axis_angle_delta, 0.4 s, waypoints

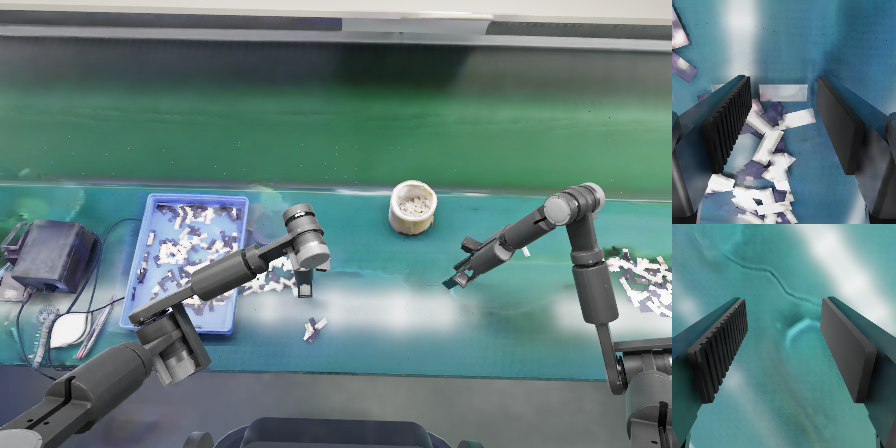R 472 -260 66, -2 36 -93, 80 -55 -23, 46. L 459 76 23, 0 1 -100, -100 -8 0, 42. Camera 20 2 1193, 45 1 -89, 3 -100 1

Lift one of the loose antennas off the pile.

right position: 0.4 1.8 0.3; rotation: 0.35 -0.42 0.84 10.1; gripper: 3.6
left position: 0.0 0.1 -0.9; rotation: 0.51 0.29 0.81 0.4; gripper: 3.3
